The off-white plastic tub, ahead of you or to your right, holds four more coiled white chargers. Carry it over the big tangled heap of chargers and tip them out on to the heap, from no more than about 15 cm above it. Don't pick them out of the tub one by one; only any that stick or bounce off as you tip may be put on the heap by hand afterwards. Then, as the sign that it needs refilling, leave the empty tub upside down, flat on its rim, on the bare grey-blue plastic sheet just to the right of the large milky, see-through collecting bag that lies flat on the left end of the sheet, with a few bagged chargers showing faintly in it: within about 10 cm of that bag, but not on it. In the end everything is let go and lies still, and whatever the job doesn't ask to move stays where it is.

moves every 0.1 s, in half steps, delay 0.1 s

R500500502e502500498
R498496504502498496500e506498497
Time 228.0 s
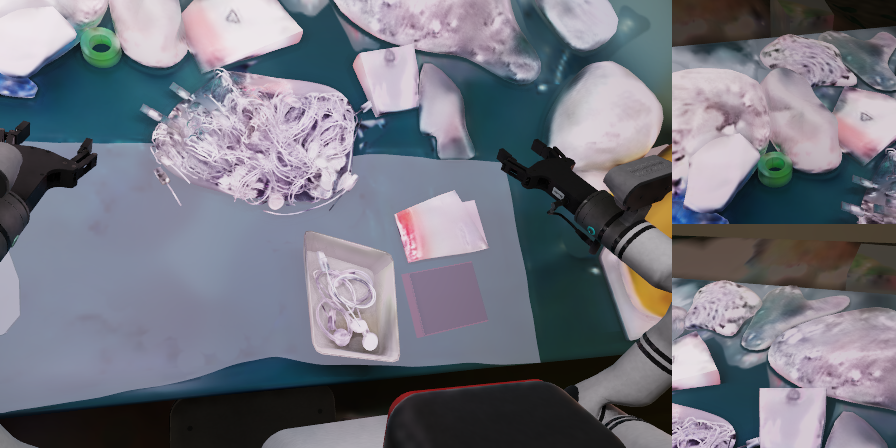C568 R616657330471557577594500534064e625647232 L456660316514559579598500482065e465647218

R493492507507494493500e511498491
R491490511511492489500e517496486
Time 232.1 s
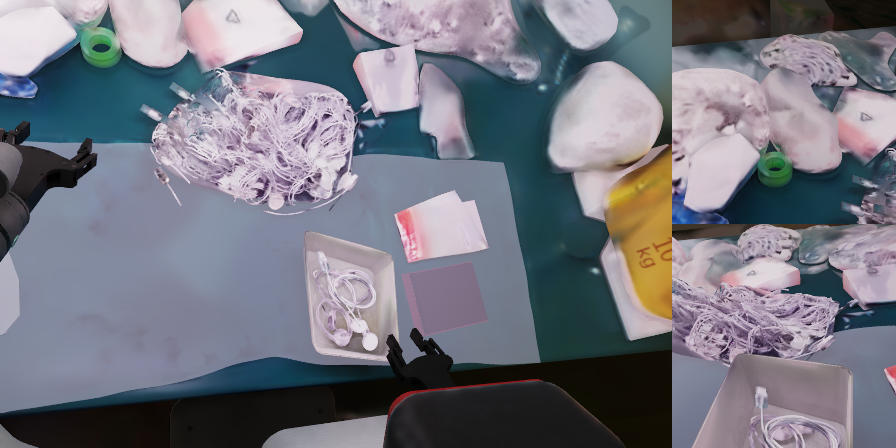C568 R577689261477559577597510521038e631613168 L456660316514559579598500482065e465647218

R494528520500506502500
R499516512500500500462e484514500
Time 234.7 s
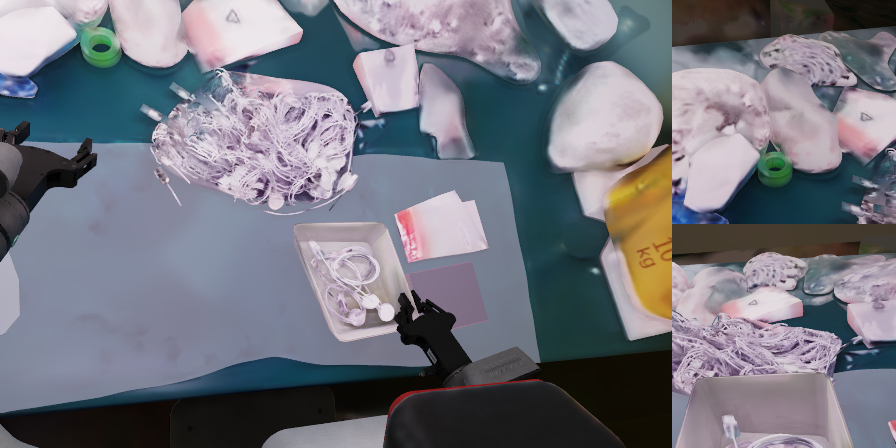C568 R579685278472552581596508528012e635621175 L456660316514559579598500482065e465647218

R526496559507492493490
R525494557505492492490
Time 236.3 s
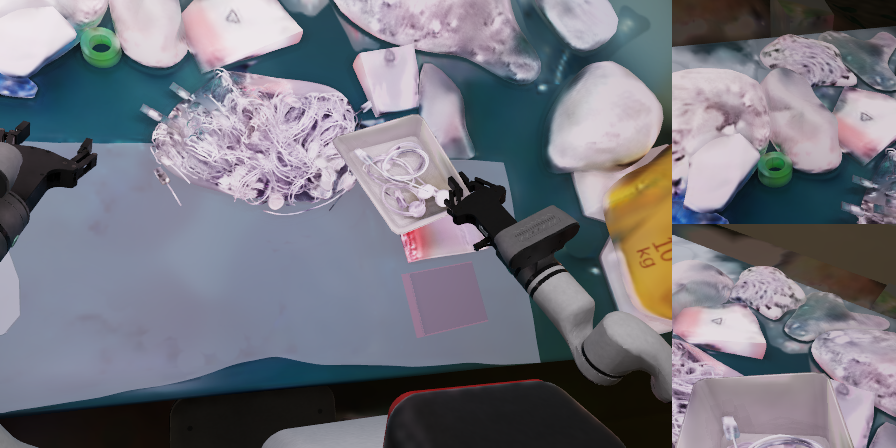C568 R595670322474552582584471545012e662610234 L456660316514559579598500482065e465647218

R488462563500494464490
R470454563500492462490
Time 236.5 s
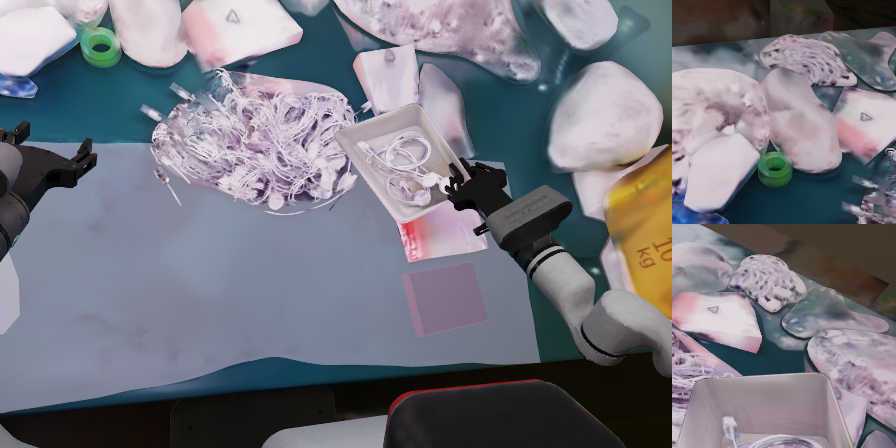C568 R595668328478555581579462547012e659605244 L456660316514559579598500482065e465647218

R454454556500492464490
R466470535500496478490
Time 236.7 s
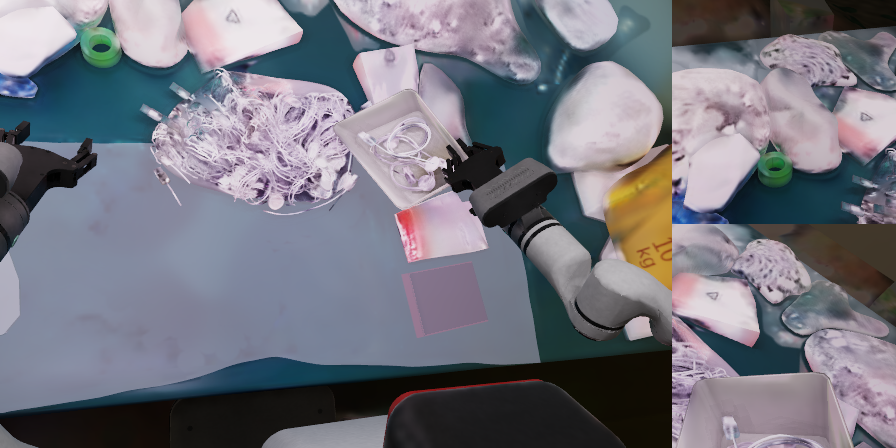C568 R592665333484559579572452550012e654600256 L456660316514559579598500482065e465647218

R460472534500494480490
R456478538497492472490
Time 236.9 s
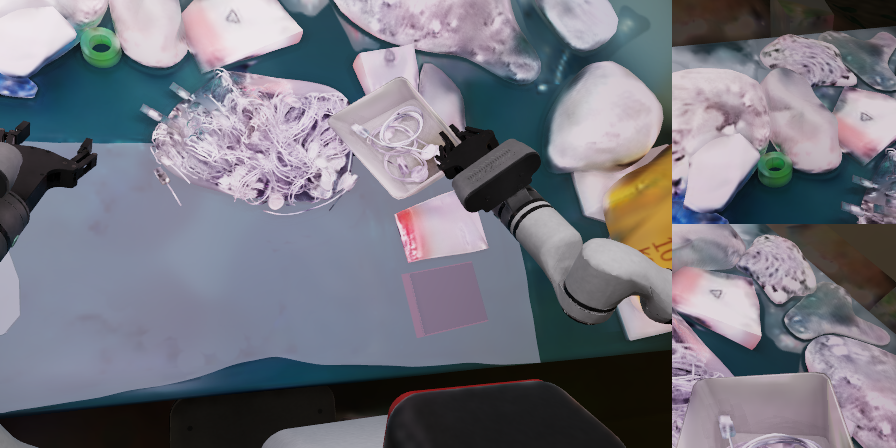C568 R588662336487561578567447552012e648597264 L456660316514559579598500482065e465647218

R458472536500494478490
R451476531500490478490
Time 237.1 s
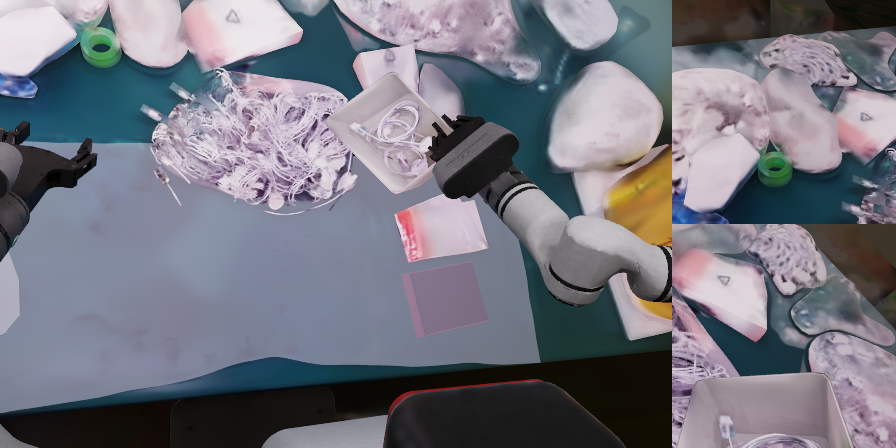C568 R583660339490563577560442555013e642594270 L456660316514559579598500482065e465647218

R450480537497488472490
R459478532500490482490
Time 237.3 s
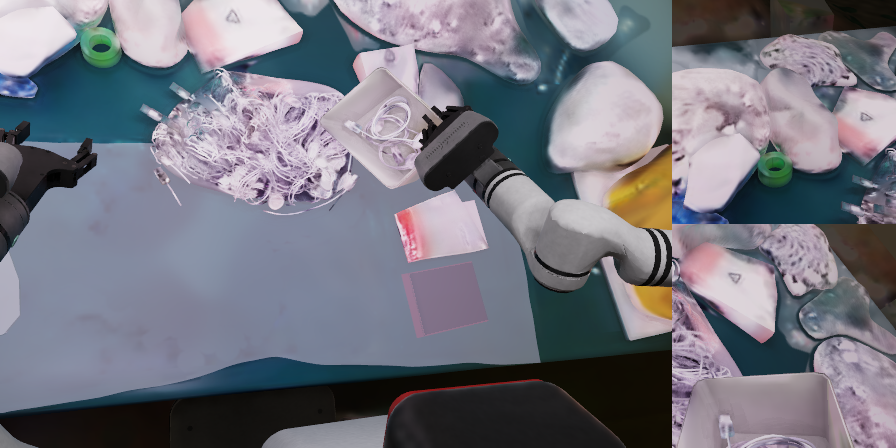C568 R579659342493565576552437558013e636591274 L456660316514559579598500482065e465647218

R453478528500488482490
R451482531499484472490e429468527
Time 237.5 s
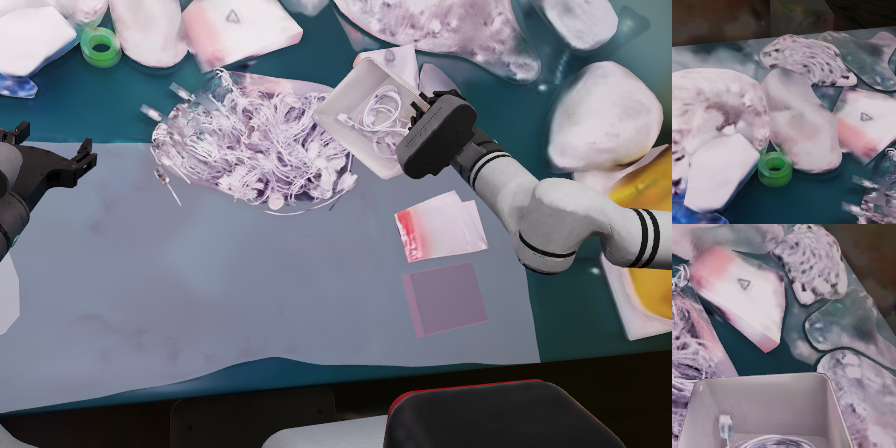C568 R575657344493565576547435560013e631589277 L456660316514559579598500482065e465647218

R455478526502488482490
R450478521500488484490
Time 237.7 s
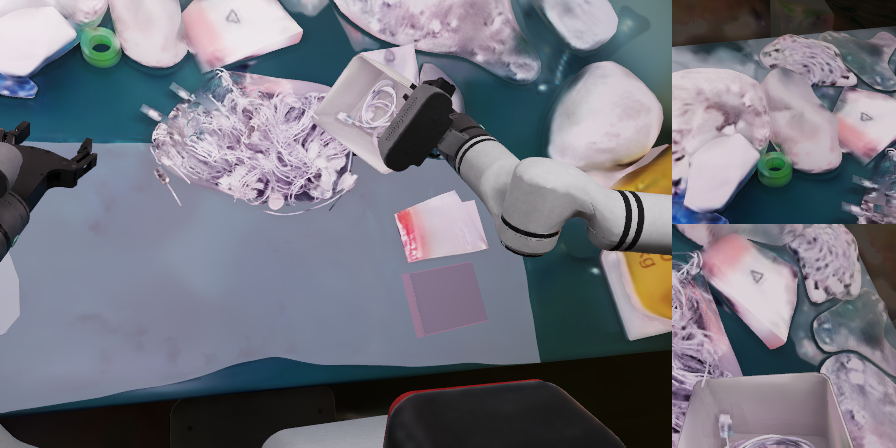C568 R570656347496566575535431564013e623586280 L456660316514559579598500482065e465647218

R449480527498484476490
R451478523502488482490
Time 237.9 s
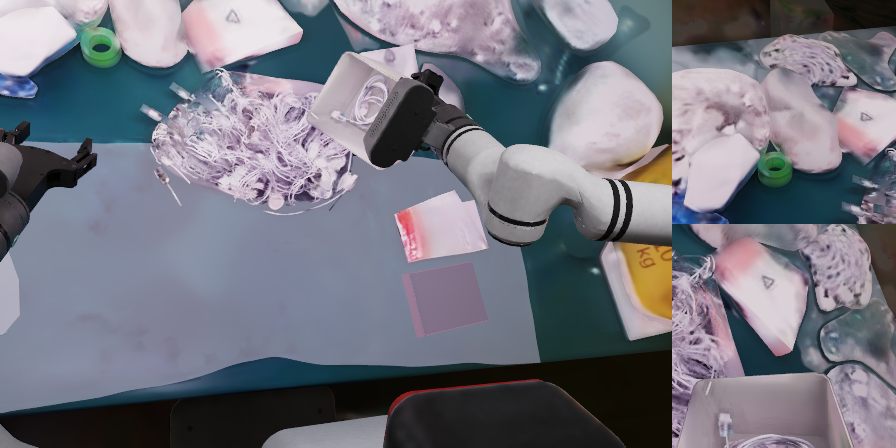C568 R565655349497568574526429566013e618584281 L456660316514559579598500482065e465647218

R448480519500486484490
R446480521498482476490
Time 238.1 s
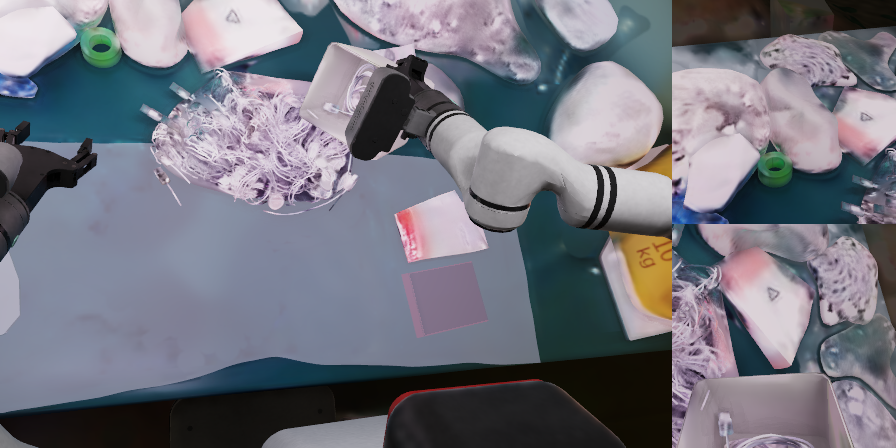C568 R560653351497568573517428567013e612582282 L456660316514559579598500482065e465647218

R452476521502486484490
R444480517500486484490
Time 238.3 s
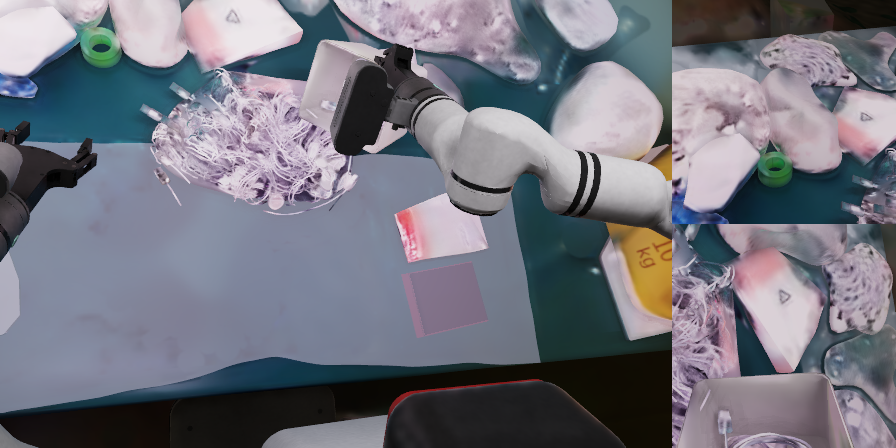C568 R555651353498568573507427568013e606581283 L456660316514559579598500482065e465647218

R442482518498482476490
R450482515502486484490
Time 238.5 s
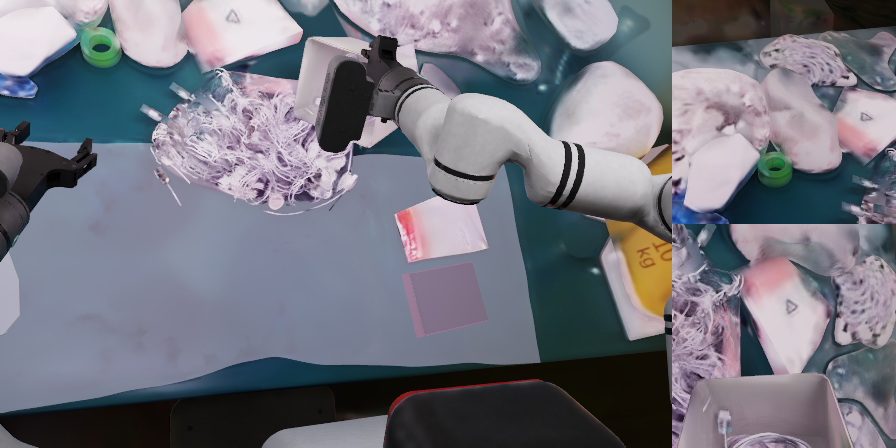C568 R550650354499569572497428569013e600580283 L456660316514559579598500482065e465647218

R449486511502484482490
R448488515499480474490
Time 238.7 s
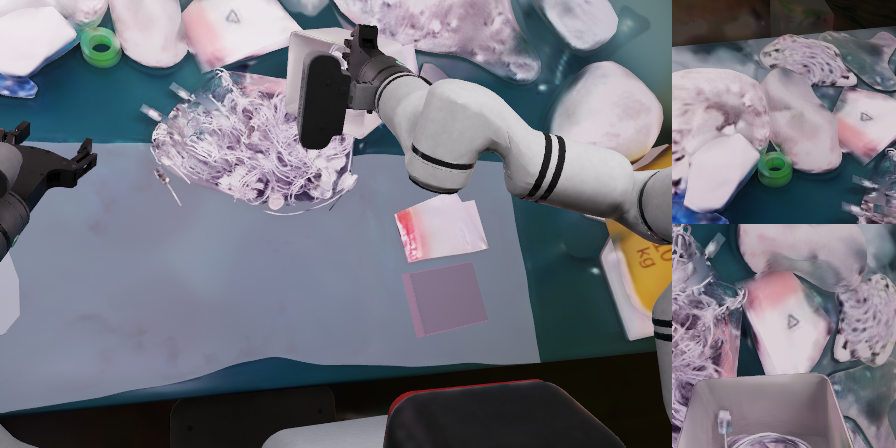C568 R544649355498569572489428569013e594579282 L456660316514559579598500482065e465647218

R439484510501478472490
R438490502503476472490
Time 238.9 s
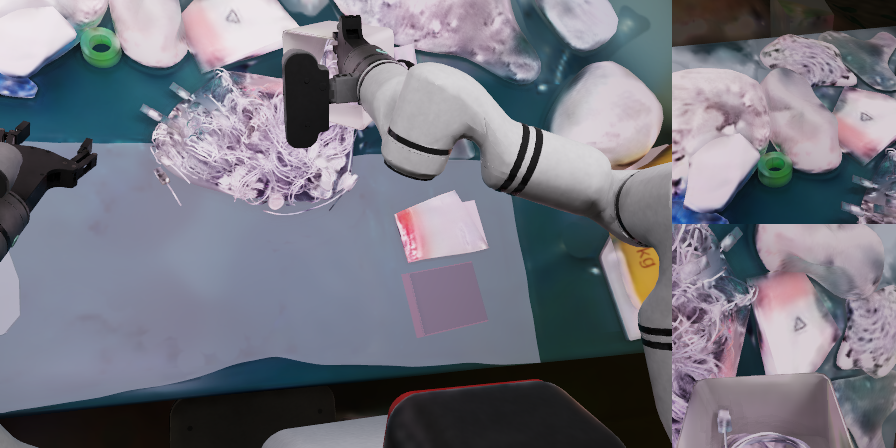C568 R541648357500570572479430568013e589579281 L456660316514559579598500482065e465647218

R444496494507476471490
R449498491509478473490
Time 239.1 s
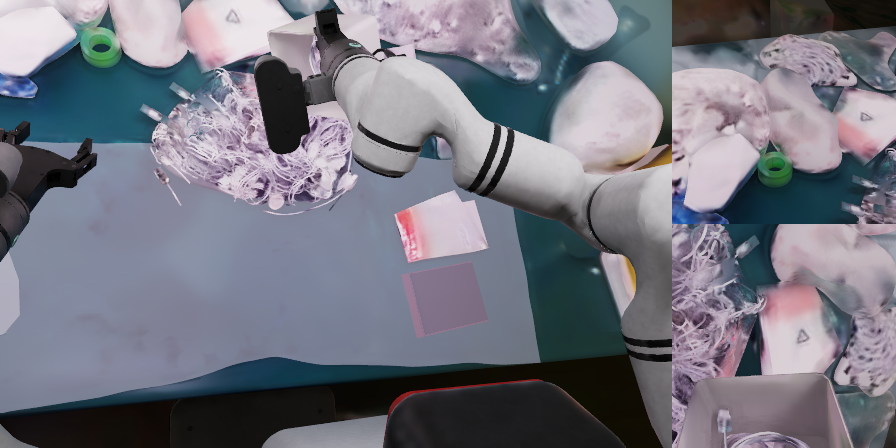C568 R533647357501569573462433564013e581580279 L456660316514559579598500482065e465647218

R451500485511478471490
R454502481513478469490
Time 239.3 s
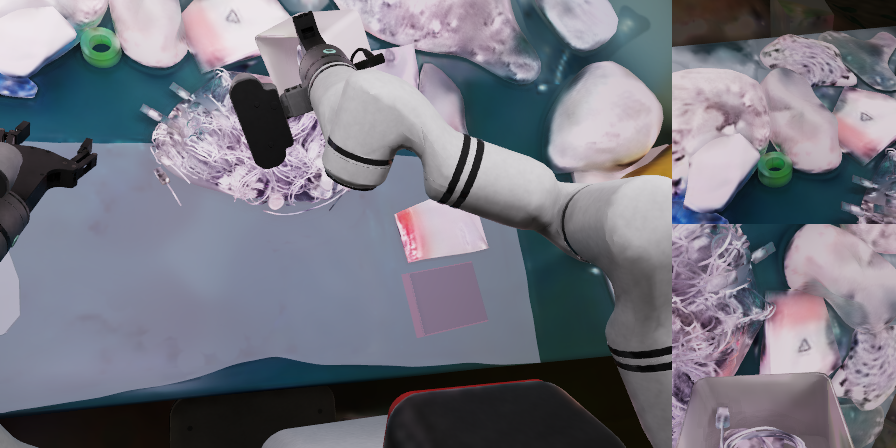C568 R527647355501566575451435558012e575581276 L456660316514559579598500482065e465647218

R464508474515476471490
R474512473517476474490
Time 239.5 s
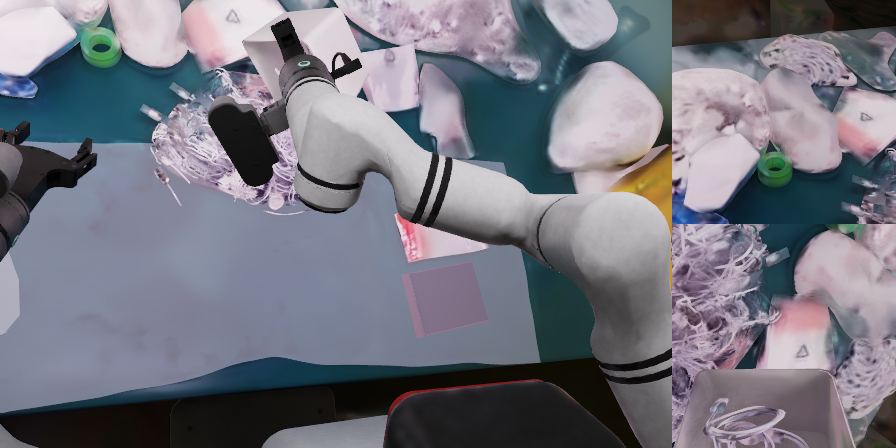C568 R522648353501563578439439550012e570583274 L456660316514559579598500482065e465647218

R493514473519476474490
R501516470523476474490e509528507
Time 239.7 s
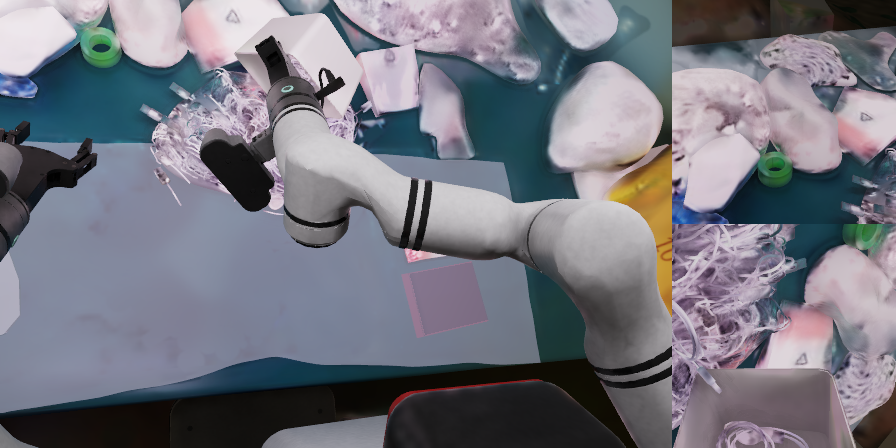C568 R520650349499559581429442541012e569584273 L456660316514559579598500482065e465647218

R509524467522476476490e519540514
R519528468522478478490
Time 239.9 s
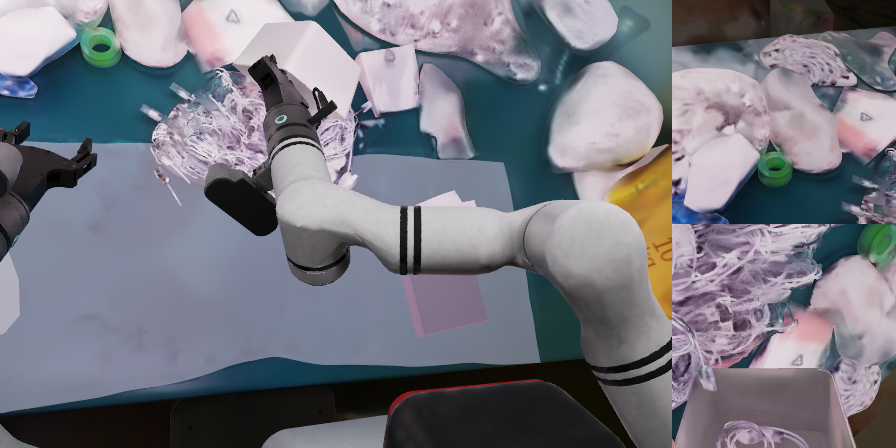C568 R519652345496552585421446529012e570586274 L456660316514559579598500482065e465647218

R525530466522476478490
R529528469522476478490
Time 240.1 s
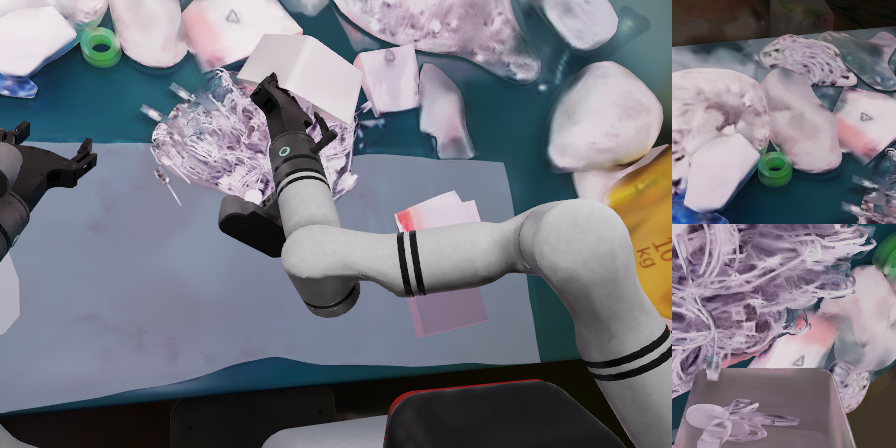C568 R521656341492547588415451518012e571589275 L456660316514559579598500482065e465647218

R533526469524474480490e537556514
R535524467524474482490e547566515
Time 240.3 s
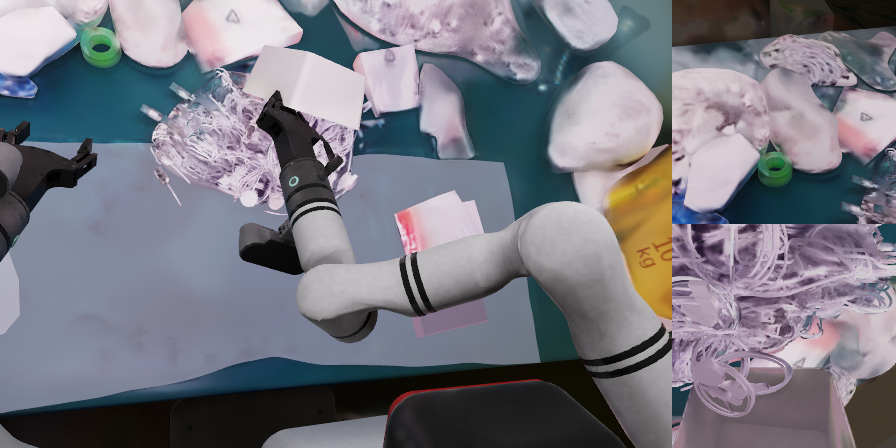C568 R523659338488542590411455509012e572591275 L456660316514559579598500482065e465647218

R534516465521474486490
R526506462521474486490
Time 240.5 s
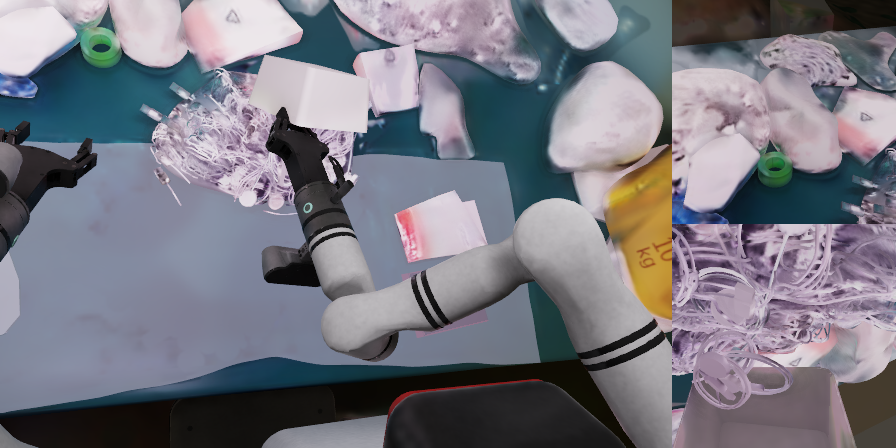C568 R526662333479535591408462493012e579600277 L456660316514559579598500482065e465647218

R523484466523472490490e614594501
R531474469523472494490e634586491
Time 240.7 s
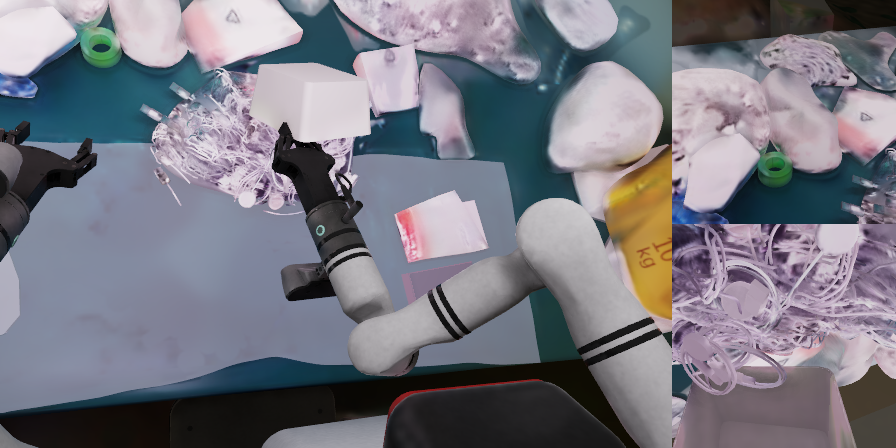C568 R527662328469529590407469478012e587608278 L456660316514559579598500482065e465647218

R533460473520474498490
R534456477520472496490
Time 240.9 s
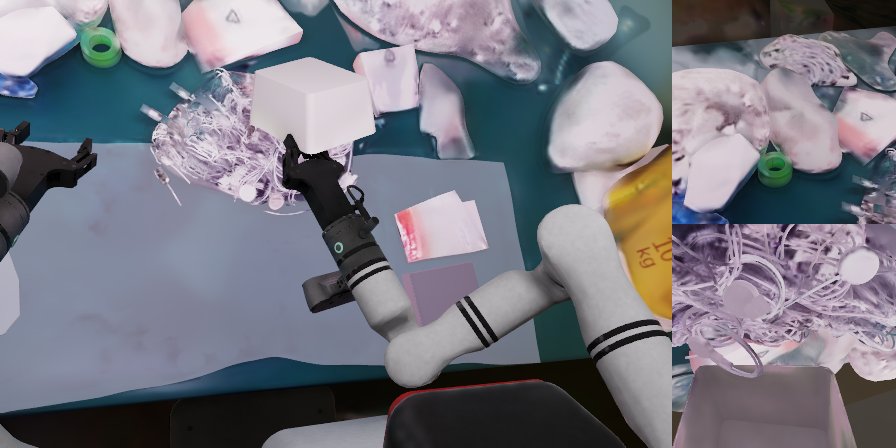C568 R528659324459523588410473466012e600615277 L456660316514559579598500482065e465647218

R523470490512484499490e588520481
R521488508e535510487
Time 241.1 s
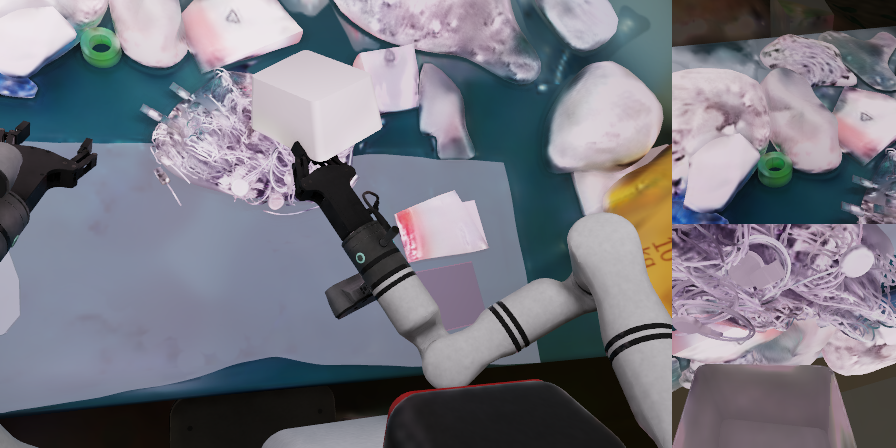C568 R530656321451519585414476455012e611618276 L456660316514559579598500482065e465647218

R509494509
R505492507
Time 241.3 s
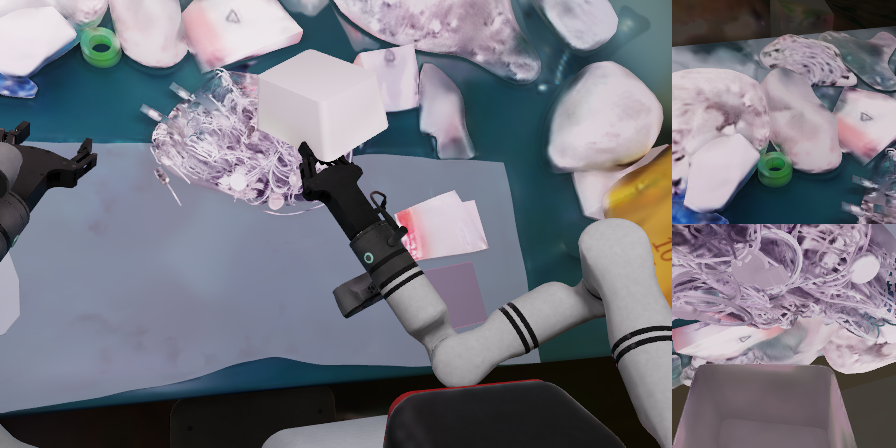C568 R531656321450519585414476455012e614619275 L456660316514559579598500482065e465647218

R505492509
R505492509
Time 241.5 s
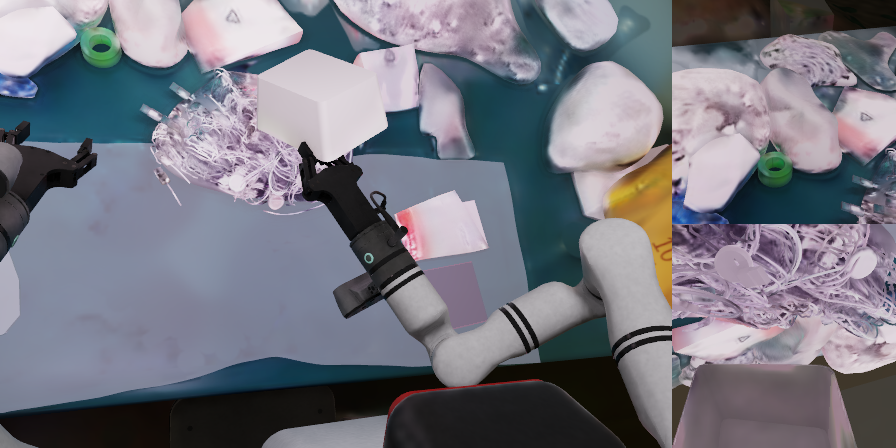C568 R531656321450519585414476455012e614619275 L456660316514559579598500482065e465647218

R505496507
R504498504
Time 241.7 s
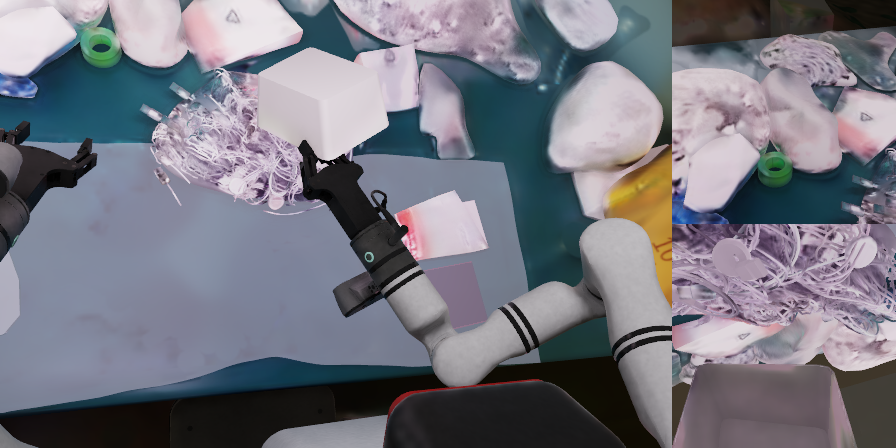C568 R532655321450518585414476455012e614619275 L456660316514559579598500482065e465647218

hold
hold
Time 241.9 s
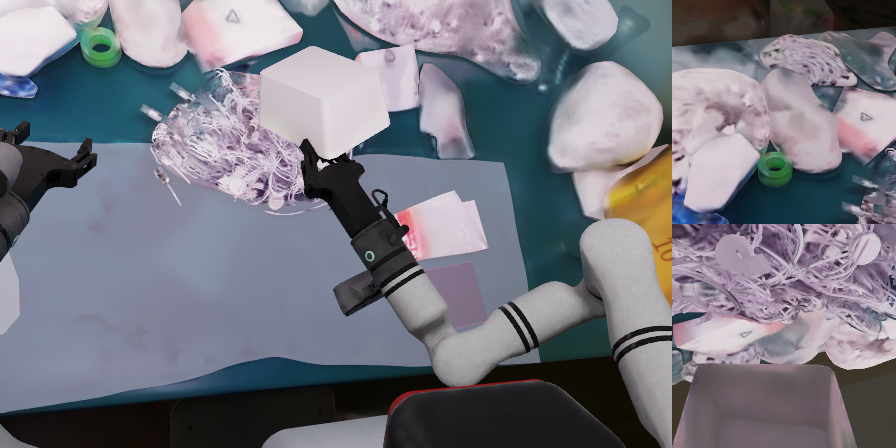C568 R532655322451518585414476455012e615619275 L456660316514559579598500482065e465647218

hold
R495486493500492500490
R487474487500484498490
R478464476502472496490e552466501
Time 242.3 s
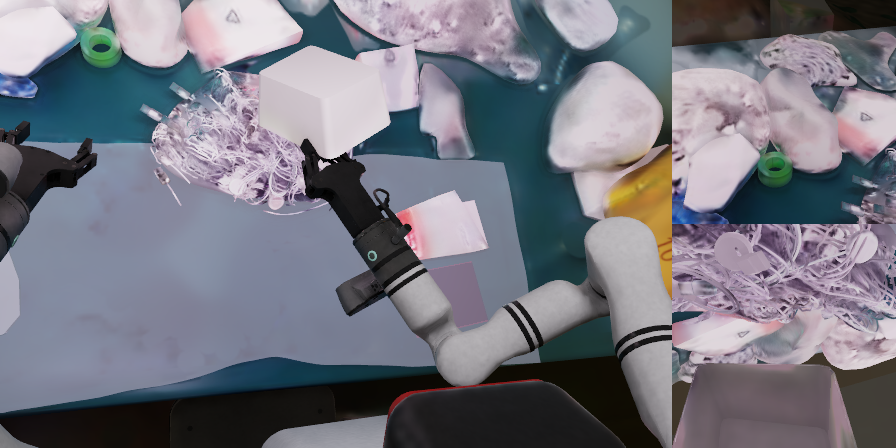C568 R531653321448518584415476453012e616617275 L456660316514559579598500482065e465647218

R475462467503464494490e569456497
R480468460501462494490
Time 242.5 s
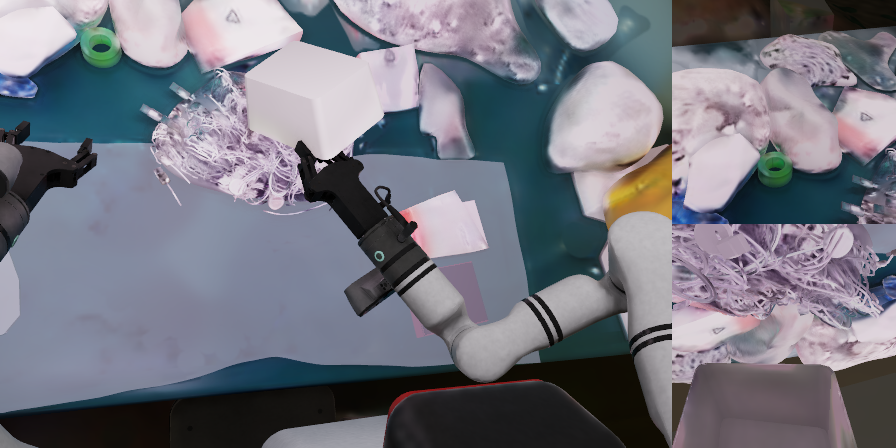C568 R528650318439518577421478443012e621613276 L456660316514559579598500482065e465647218

R480476458503462492490
R477482447505462490490e549456491
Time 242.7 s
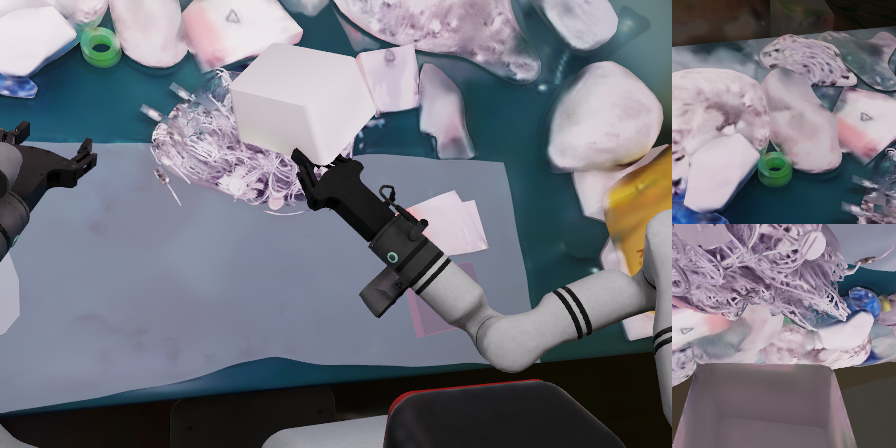C568 R526647314430520568429479433012e627607276 L456660316514559579598500482065e465647218

R478486440505462490490e548470483
R479494432503464492490
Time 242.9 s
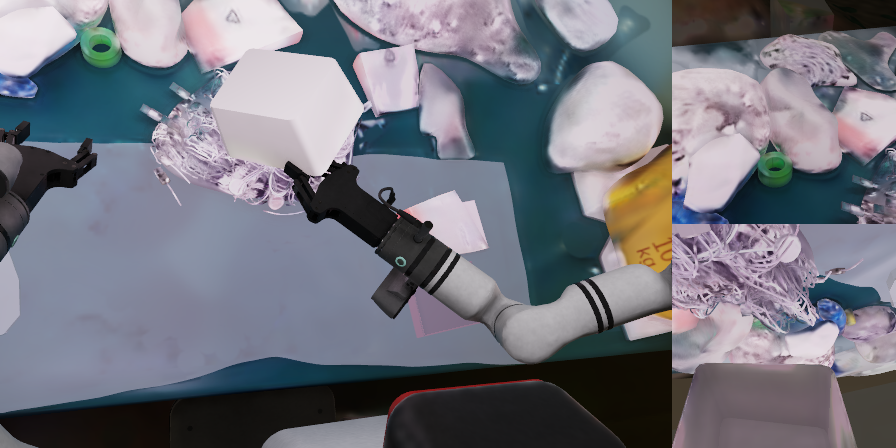C568 R523645308421521558438483423012e632603275 L456660316514559579598500482065e465647218

R479500430505466490490
R485502450505476492490
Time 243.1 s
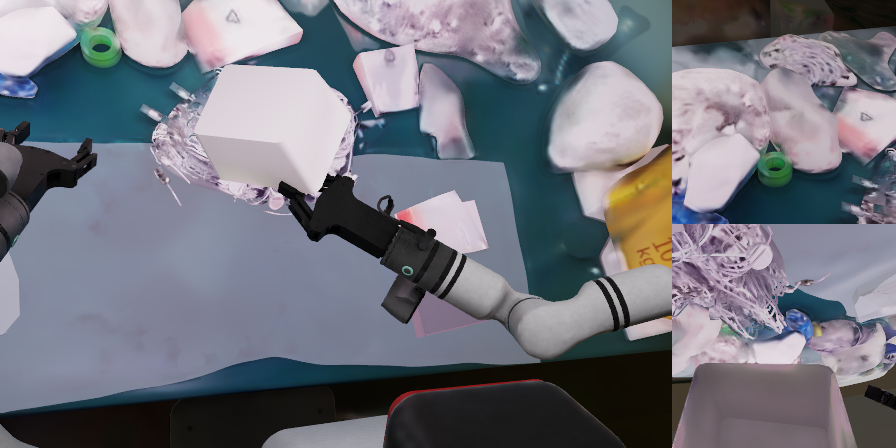C568 R521644301415522549448486416012e635600274 L456660316514559579598500482065e465647218

R483504450505478494490e519512486
R478508440505474492490e520520484
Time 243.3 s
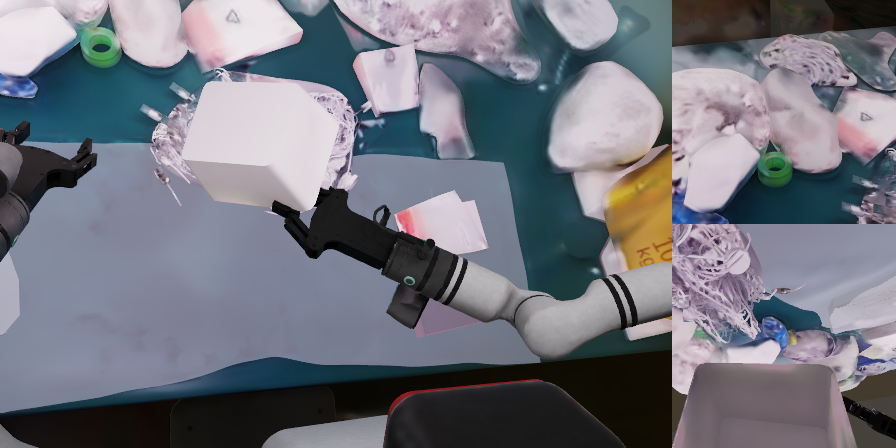C568 R519644296412523542455489411012e636599273 L456660316514559579598500482065e465647218

R482510442501478494490
R480514442503478494490
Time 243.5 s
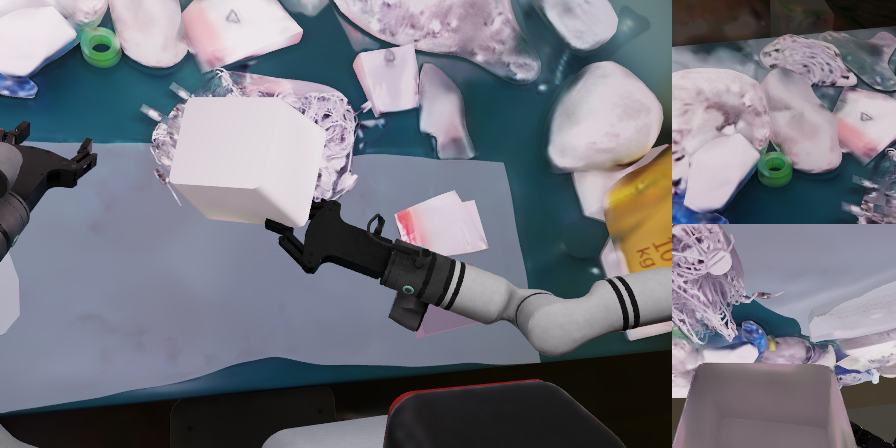C568 R517645290410525534463492408012e638600272 L456660316514559579598500482065e465647218

R474516437507474495490
R472518437505474494490e496522498
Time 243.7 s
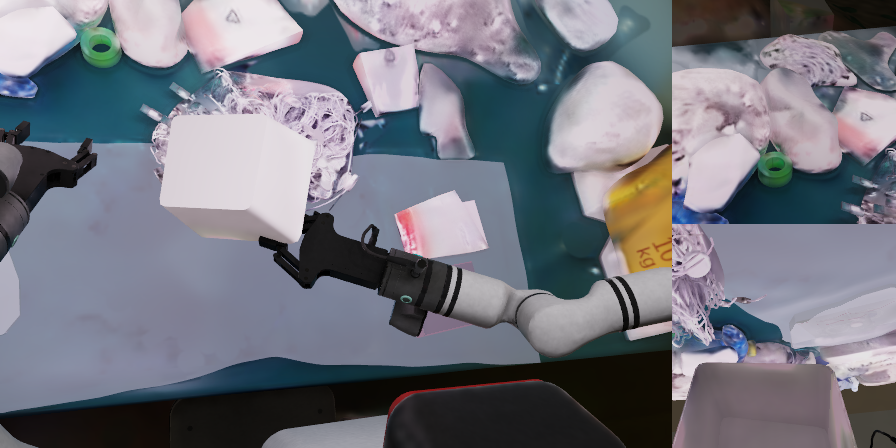C568 R515646285408526528470495405012e638601272 L456660316514559579598500482065e465647218

R468520441505476494490e490528499
R466526440505476494490
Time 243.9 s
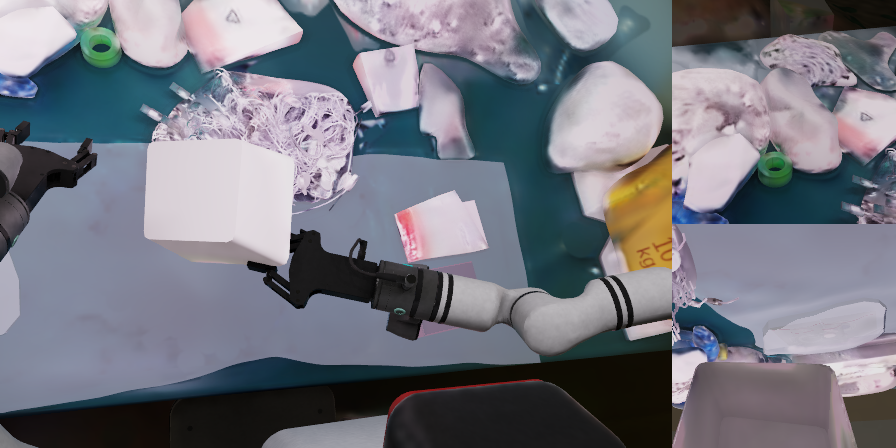C568 R512648279406528520479499402012e637603272 L456660316514559579598500482065e465647218

R466528440503476494490
R461530446504474496490
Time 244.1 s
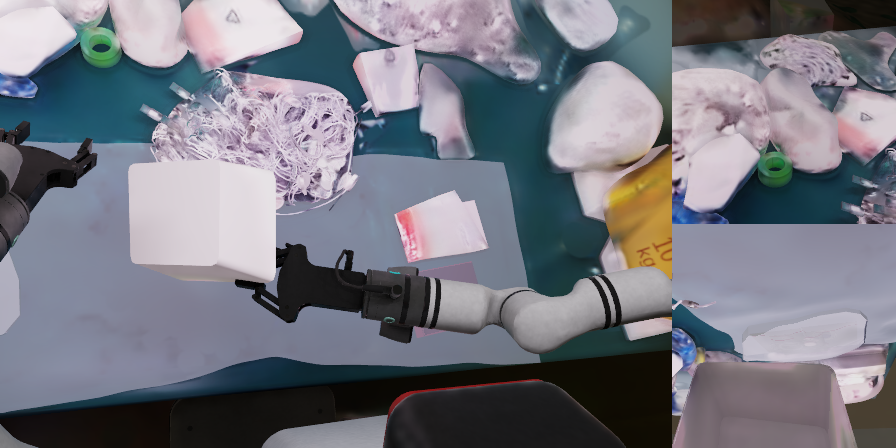C568 R509651274405530513486501401012e635605273 L456660316514559579598500482065e465647218

R455536449506474497490
R453536451506476497490
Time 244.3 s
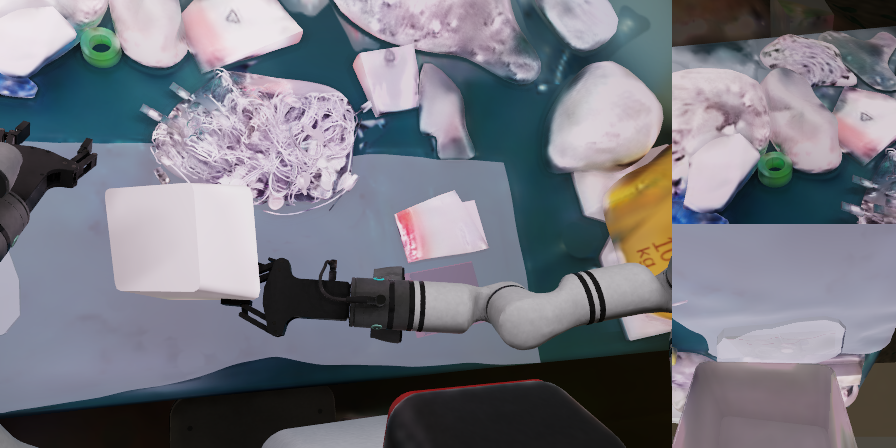C568 R507654270405531507494503400012e632607273 L456660316514559579598500482065e465647218

R448540457506476497490
R445542468506478497490
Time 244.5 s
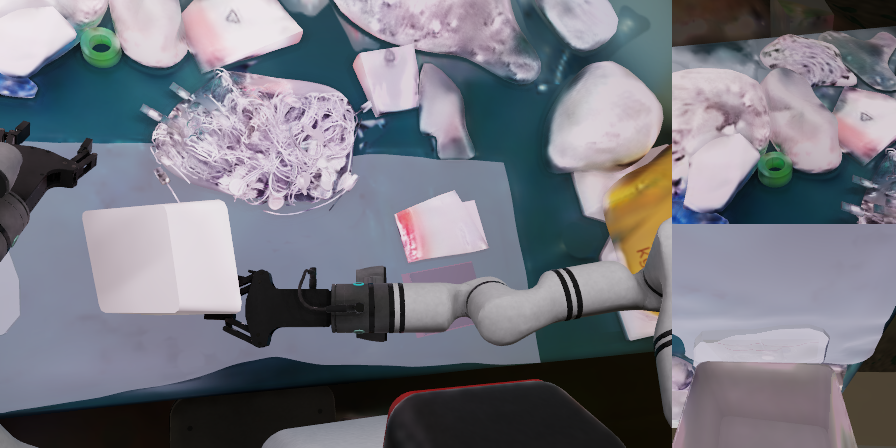C568 R501659265405532499504507400012e627612274 L456660316514559579598500482065e465647218

R445546470504480496490
R462528474500486498490
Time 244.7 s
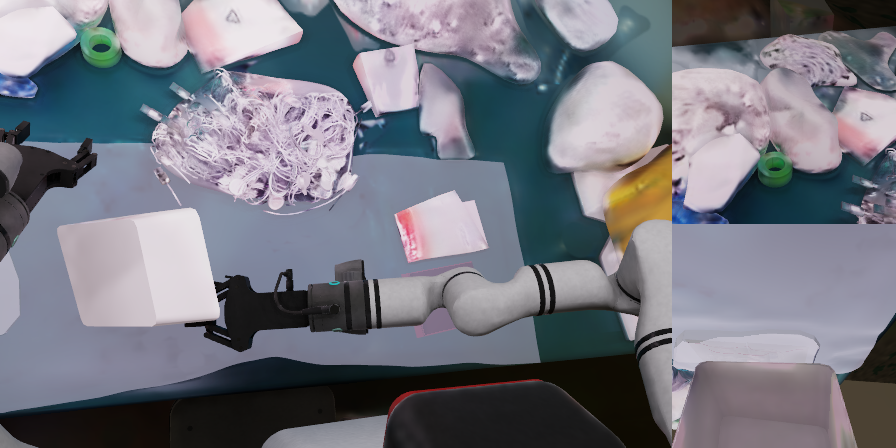C568 R496664264406534493511510401012e623617273 L456660316514559579598500482065e465647218

R462528480498492500490
R453540489502494500490
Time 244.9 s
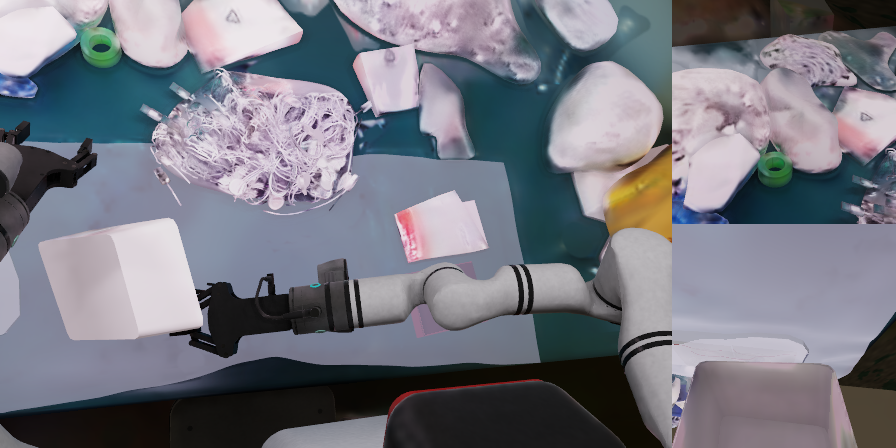C568 R492667262407535490515511402012e619622272 L456660316514559579598500482065e465647218

R445548487500492500490
R462528482496494500490
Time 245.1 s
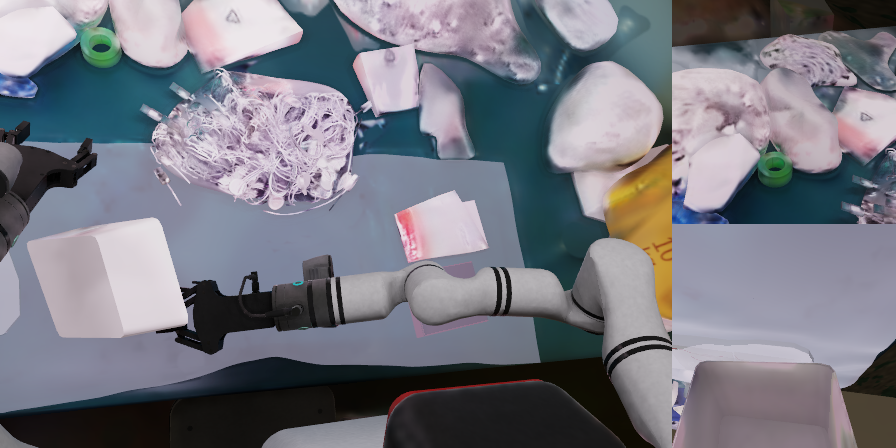C568 R489671263407536490516513402012e616626270 L456660316514559579598500482065e465647218

R461528486494500501490
R456538494498502502490
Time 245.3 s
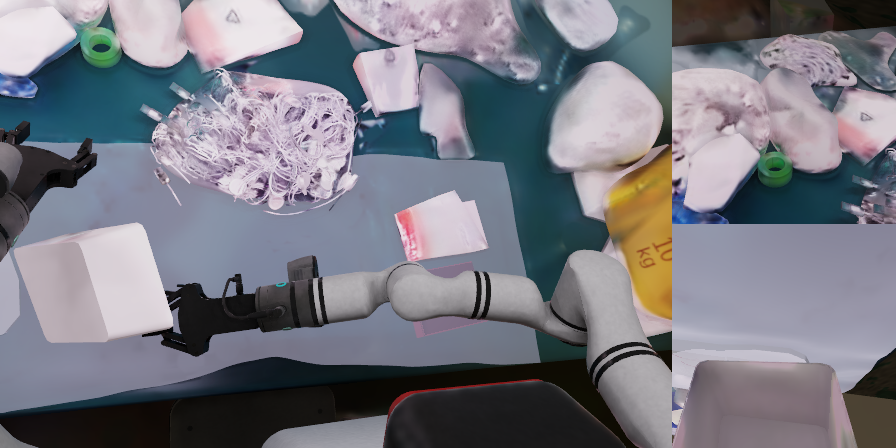C568 R484675262408536488518514403012e611632266 L456660316514559579598500482065e465647218

R457536492496504502490
R465524487494502501490
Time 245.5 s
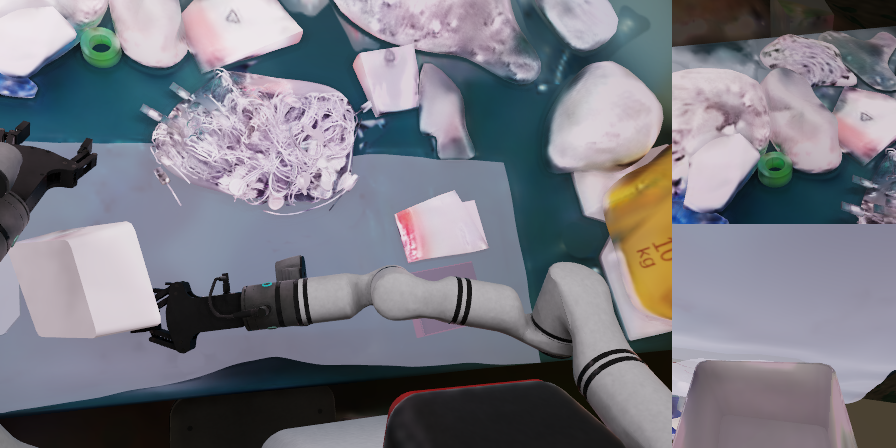C568 R480680263407536490517514402012e607636263 L456660316514559579598500482065e465647218

R471518491496502502490
R476516496
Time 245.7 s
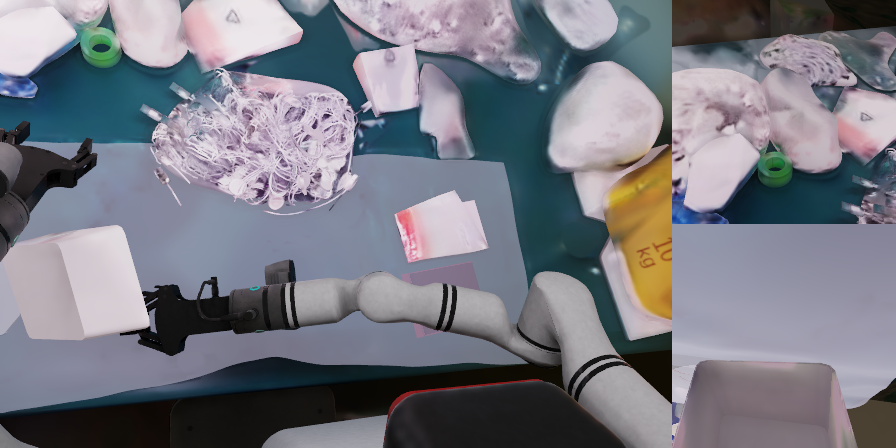C568 R478682263407536490516514402012e604638261 L456660316514559579598500482065e465647218

R481512492496502502490
R483508492494502501490
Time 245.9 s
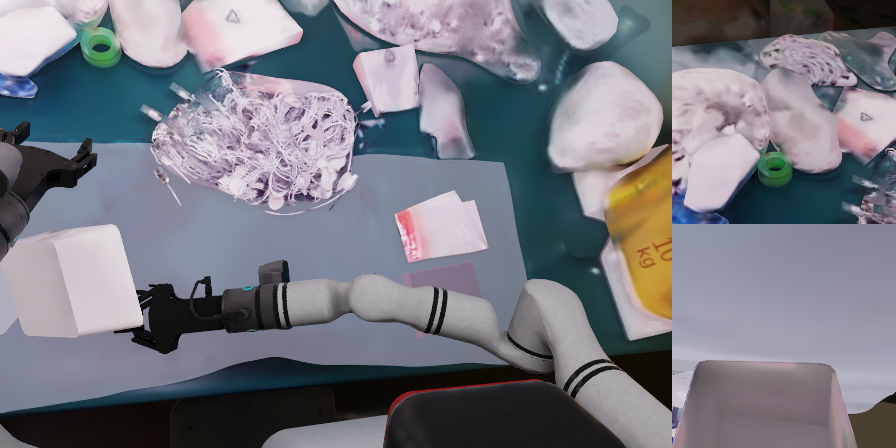C568 R475685264407536491515514402012e601640258 L456660316514559579598500482065e465647218

R485506492
R487504493
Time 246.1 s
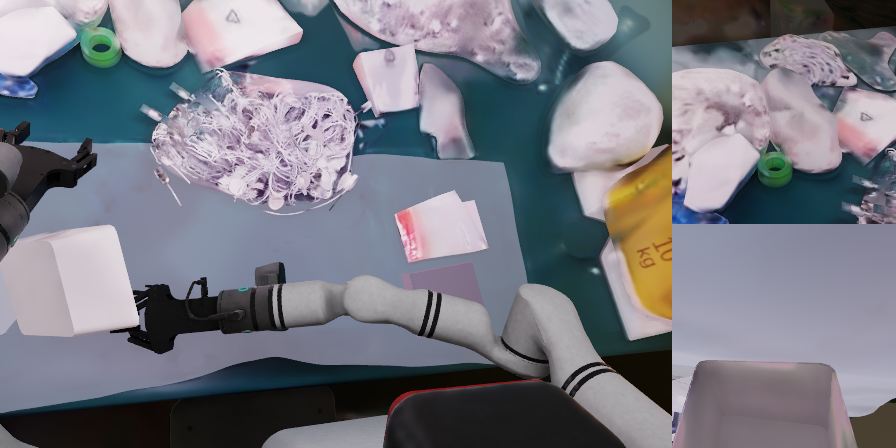C568 R474687264407536492514514402012e599640257 L456660316514559579598500482065e465647218

R487504491496502502490
R487506493e488498499
